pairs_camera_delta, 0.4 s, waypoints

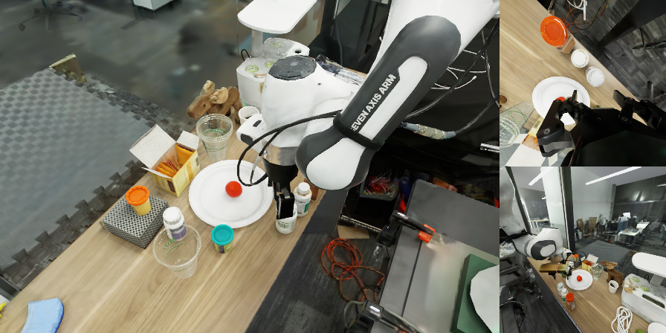R 59 77 753, -1 65 76, 16 75 -64, 81. Camera 723, 0 -66 -75

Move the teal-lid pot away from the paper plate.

position x=-120 y=+47 z=-31 rotation rx=-0.5 ry=+0.8 rz=+0.1 grip=+2
